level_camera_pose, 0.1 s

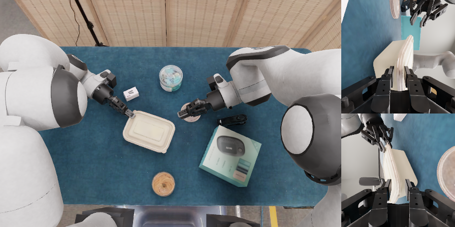R 50 760 292, -89 34 -29, 33 94 10, 25. L -161 782 299, 80 24 -55, 20 -97 -13, 18. Camera 845, 0 93 36, 100 0 0
R512690323411534471533594510025 L460695325580524445520403487018

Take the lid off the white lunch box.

R512690323410534471533594510025 L454695320591524466522403492000
